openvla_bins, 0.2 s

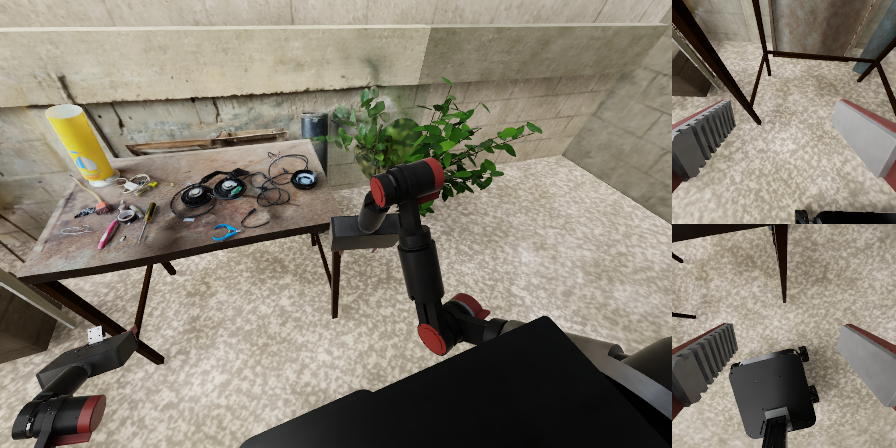R 52 63 675, -6 38 92, 99 -6 9, 70. L -573 290 711, -30 -7 95, 93 -25 28, 70. Base. Head -20 48. Camera 684, 2 -68 -74

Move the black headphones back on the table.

128 128 128 128 128 128 255 128 128 128 128 128 128 255 135 128 130 128 128
